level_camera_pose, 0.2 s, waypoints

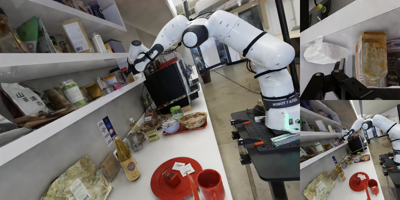R -167 -16 1260, -44 53 73, -86 0 -51, 78. Camera 531, -8 19 98, 93 37 0
R458496565456553573414500449078

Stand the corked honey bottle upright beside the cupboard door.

R454496568455550574414500448078
